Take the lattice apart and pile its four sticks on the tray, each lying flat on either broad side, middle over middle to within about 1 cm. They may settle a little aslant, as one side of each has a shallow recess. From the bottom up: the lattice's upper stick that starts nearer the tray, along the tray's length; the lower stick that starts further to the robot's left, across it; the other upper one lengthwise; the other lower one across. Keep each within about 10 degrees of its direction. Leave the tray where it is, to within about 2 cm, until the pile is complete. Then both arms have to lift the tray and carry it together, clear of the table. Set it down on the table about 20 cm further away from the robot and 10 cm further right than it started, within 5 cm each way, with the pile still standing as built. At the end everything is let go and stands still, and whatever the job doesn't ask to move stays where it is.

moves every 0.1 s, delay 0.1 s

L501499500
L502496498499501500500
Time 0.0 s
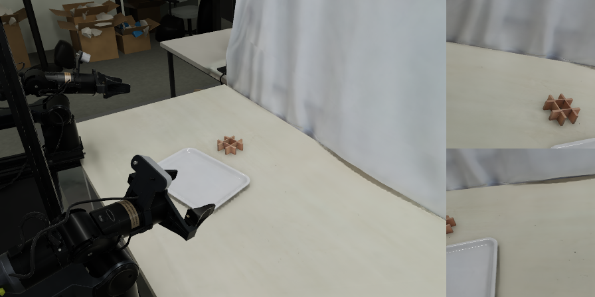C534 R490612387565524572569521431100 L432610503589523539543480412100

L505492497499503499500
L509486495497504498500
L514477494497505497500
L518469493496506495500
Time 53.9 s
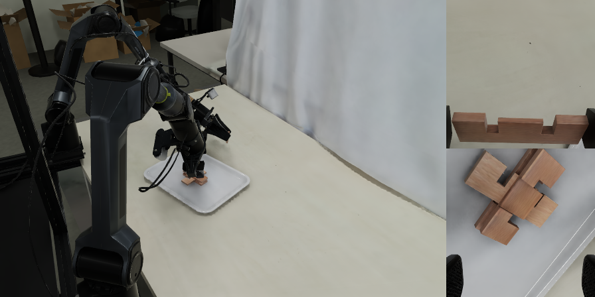C534 R488647455519592535508463592068 L507645490580555475498460408074

R510501492504522515490 L487500488487479511490
R510502491504522515493 L486501487487479511490
R510502490504523515490 L485501486486480510490
R510502489504523515493 L484502486485480510490
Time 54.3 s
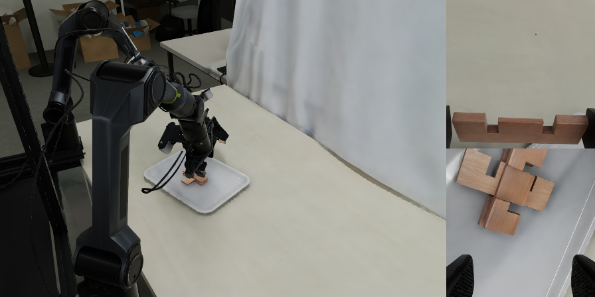C534 R491646454513592536534462586055 L503644485578561484523449417074

R510503488503523515490 L484503485485480511490
R509504488503523515493 L484503485485480511490
R509505488503523515491 L484504485484481511490
R509505488503523515494 L484504485484482511490
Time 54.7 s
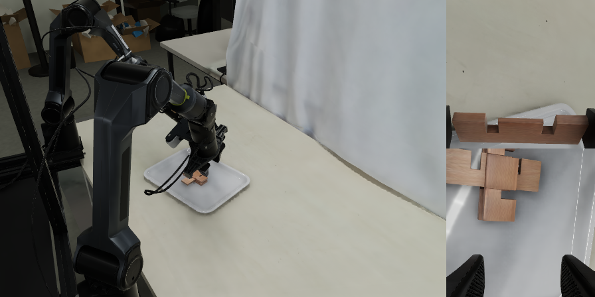C534 R494646452508592537559465573043 L499644479574566490545440434074

R510505489503523515492 L484505485483482511490
R510504489503523515494 L484506485484482511490
R509505489503523516493 L484506486484482511490
R509505488502523516500 L485507486483483511490
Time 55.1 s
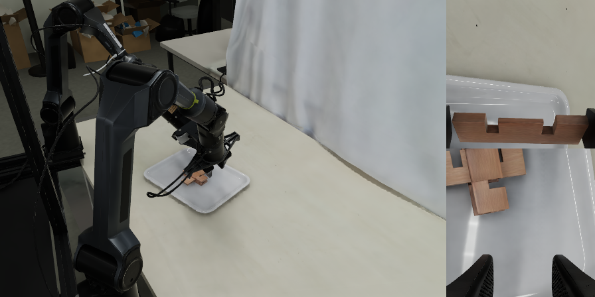C534 R497646449503592540579473556032 L494644474569572493562435456074

R508506488502523516495 L486507486483483511490
R508506489502523515500 L487507486483484511490
R508506489503523515500 L488506486483484511490
R508506489503523516500 L491504487483483511490
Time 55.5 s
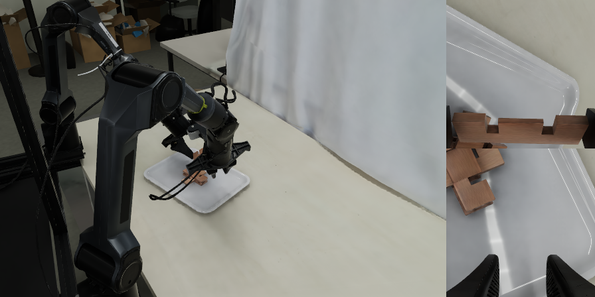C534 R501646447499590543593485534027 L489646470562578492576438481074

R508507489503523516500 L493504487483483511490
R508507490503523516500 L494504488483483510490
R507507490502523516500 L494505488483484510490
R507508490502522516500 L494506488483484511490
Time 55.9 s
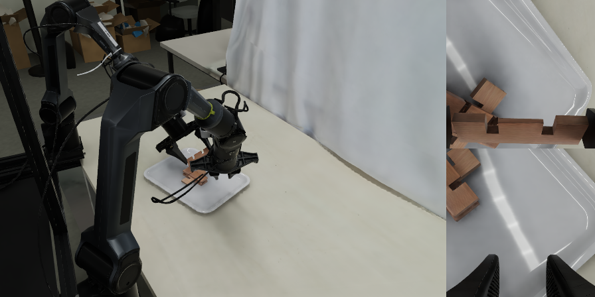C534 R503647445496588548599499511027 L486648467555583489583445508074

R506510490502522516500 L494507489483485511490
R506511490502522517500 L494509489483485511490
R505512490501523517500 L495511491483485512490
R504513490501523518500 L496512492483484512490
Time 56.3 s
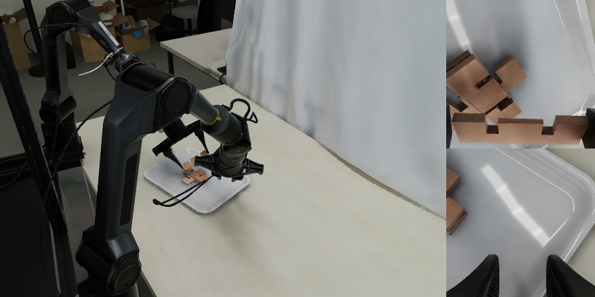C534 R506647444494585553598514489027 L484649464549585483584457532074

R503515490501522518500 L497512493484484512490
R503515491501522518500 L497512493483484512490
R502515492501521518500 L498511494484484512490
R501515492501521517500 L498511495484484511490
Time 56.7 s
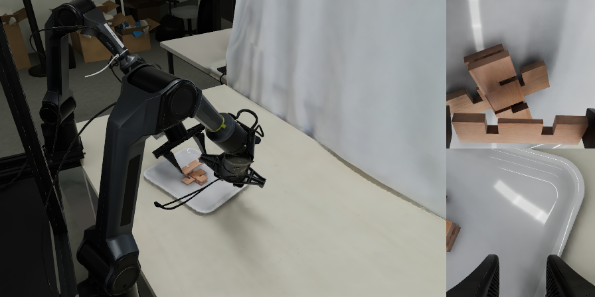C534 R508648442493582557590530468027 L483652463544587478580474554074

R500514493500516514500 L499509495488488509490
R500514493500516514500 L499508495489490508490
R500515493500518515500 L500508496489490508490
R499515493500517515500 L500507496490491507490
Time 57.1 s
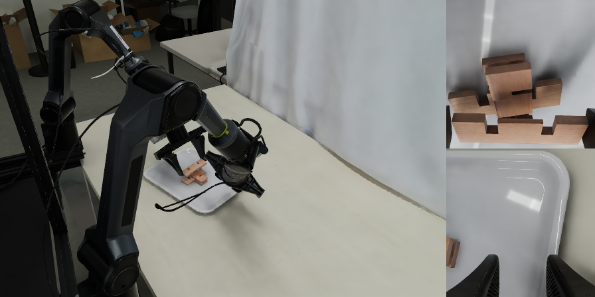C534 R509650442493579561578542454027 L483655463540588474573487567074

R498514494500515514500 L500506496491493506490
R498512494499509510500 L501504496493496504490
R497511494499505506500 L501503496495498503490
R497510494498503504500 L501502496497500502490
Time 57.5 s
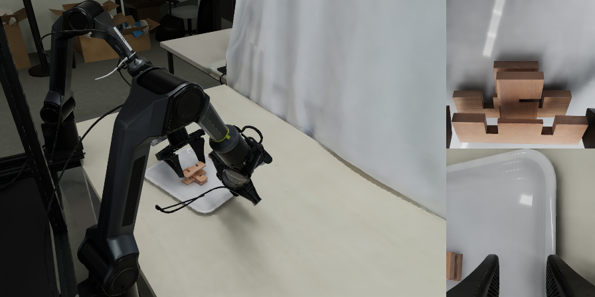C534 R510651441493577563566551445027 L482656463538588471567496574074

R497510494498502504500 L501502497
R497510494498501503500 L501502497
R497510494498501503500 L501502497
R497508495498501502500 L500501497
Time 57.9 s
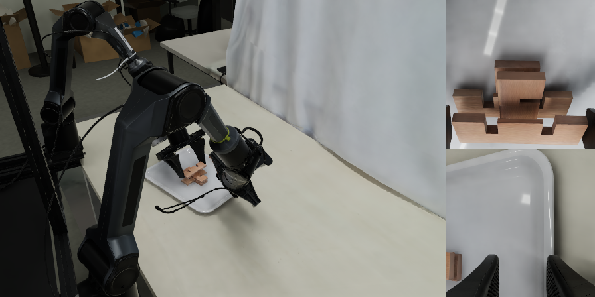C534 R510652441493577563564552444027 L483656462537588470567497574074

R498505497 L500501498
R500502499
hold
hold
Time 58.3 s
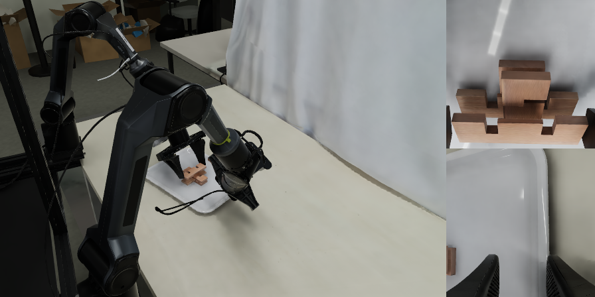C534 R509653440492578562563552443027 L482657462536588469567498574074

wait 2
L501501500
L501503500499500499490
L501504500
L500504500
L499504500
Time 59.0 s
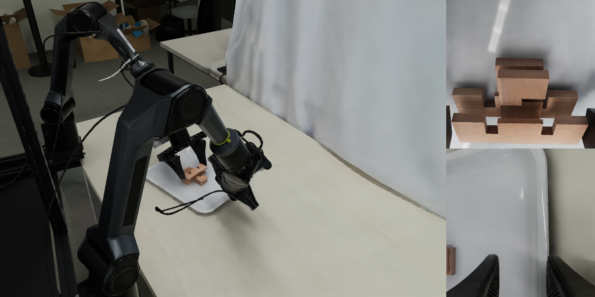C534 R509654440492578562563552443027 L483657461537587467568498574074

L498503501
L497503502
L497502502
L497502502501500501516
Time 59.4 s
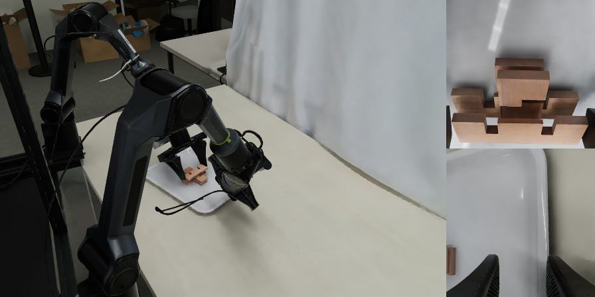C534 R509654440492578562563552443027 L484657461537587467568499574074

L497503502501500501516
L498502502501500501514
L498502501
L499501501
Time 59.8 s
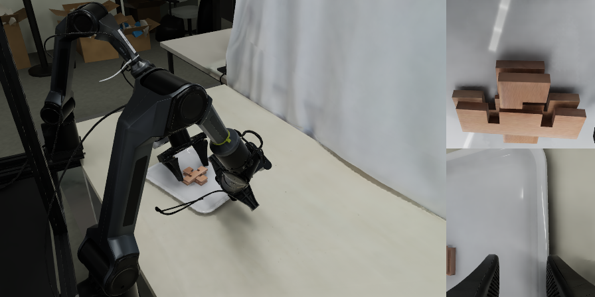C534 R509654440492578562563552443027 L483658461537587467568499573088

hold
hold
L500497501
L500493500
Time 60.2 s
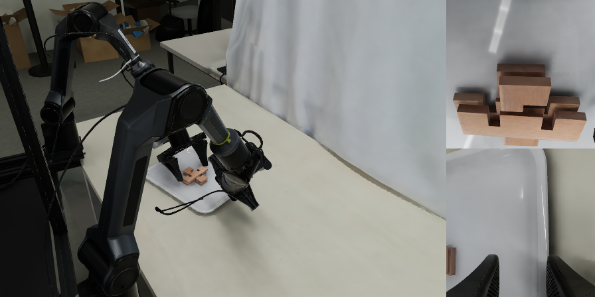C534 R509654440492578562563552443027 L483658461537587468568499574088

L500487500
L501481500
L502481499500504497500
L502484497501508495500
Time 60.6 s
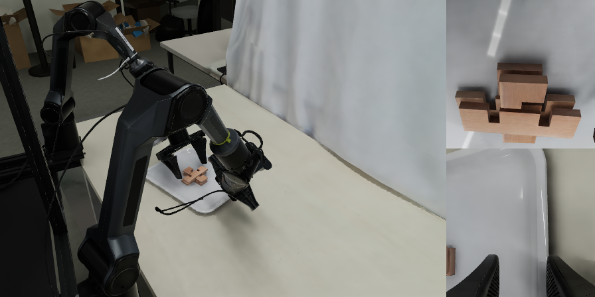C534 R509654440492578562563552442027 L482656462536588469567498574088

L502486498503514492500
L500486499505519491500
L496487501506522490500
L493488503506523490500
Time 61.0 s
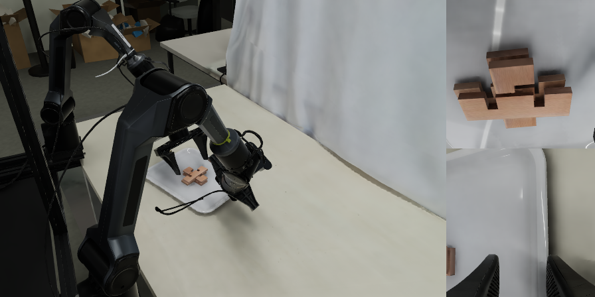C534 R509654440492578562563552442027 L482653463538587468577490563088

L490489505507524490487
L489490506507524490487
L487491508508524490479
L486492509508523490486
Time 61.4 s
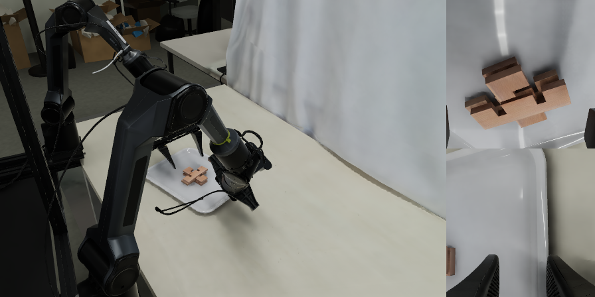C534 R509654440492578562563552442027 L479651466538586466588477541073

L484492511508523490478
L483493512508523490484
L482494513508523489478
L481495513509523489485
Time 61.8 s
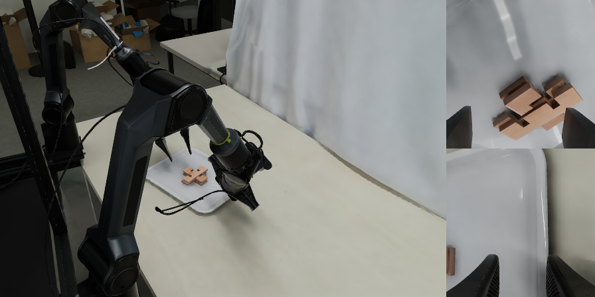C534 R509654440492578562563552442027 L473650471537586466593466516046

L481497513509523489484
L482498514509524489490
L483499513509524489494
L485499511508522490500
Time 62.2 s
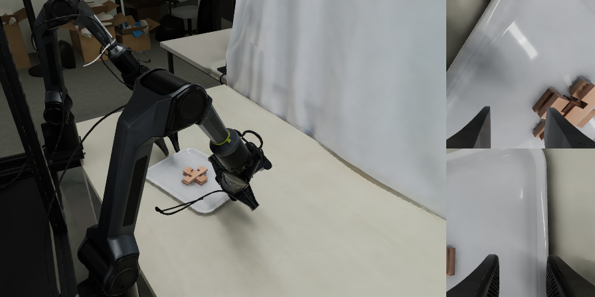C534 R509654440492578562563552442027 L466651477538586466589456489027

L491498506505516492500
L493498504504515493500
L494499503504515493500
L495500502504515493500
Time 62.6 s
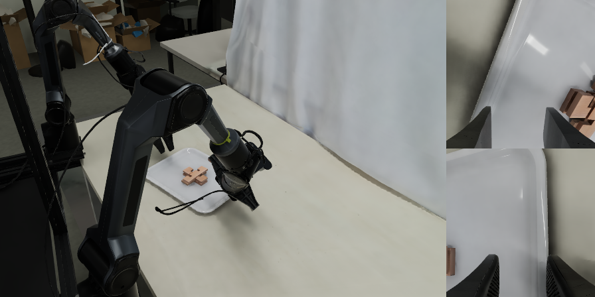C534 R509654440492578562563552442027 L462652481537586465581452467026

L497499500502511495500
L498500499502512495500
L497501499503514494500
L497503499503516494500
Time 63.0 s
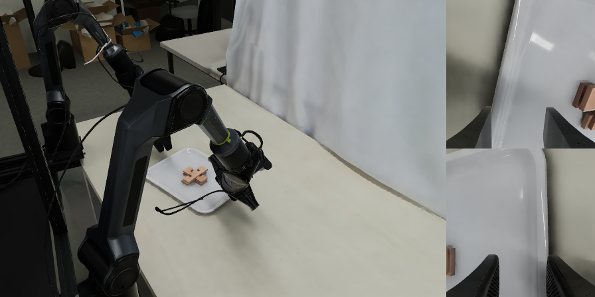C534 R509654440492578562563552442027 L461653482538586465575450456026

L498504498503515494500
L499503497502514495500
L500501496500509496500
L501499496499505498500
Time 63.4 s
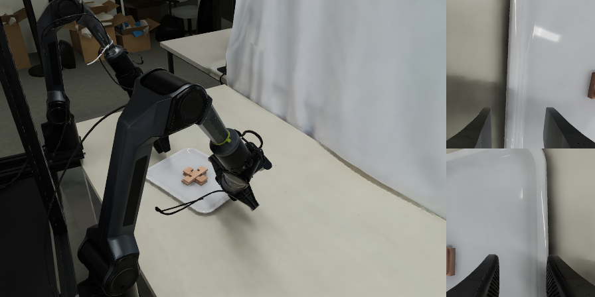C534 R509654440492578562563552442027 L460654483536586464564449443026

L501498496498502499500
L501498496
L501498496
L501498495
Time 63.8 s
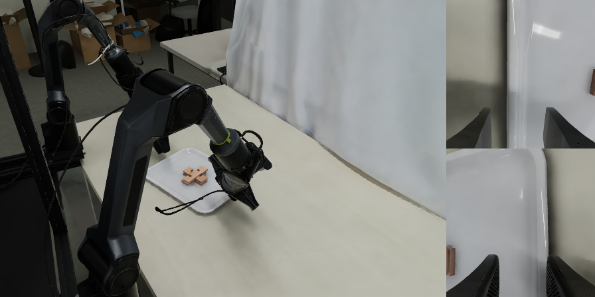C534 R509654440492578562563552442027 L459655482536585463563448442026

L501498496
L502498498
hold
hold
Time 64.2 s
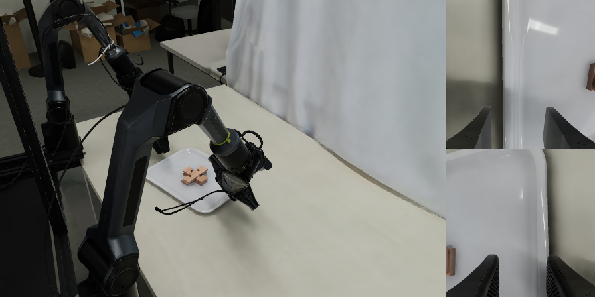C534 R509654440492578562563552442027 L459654482536585461562447442026

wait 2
R500506501 L503505499
R500510501 L504510497
R500511502 L504510497
R500510502 L503510498502499499500
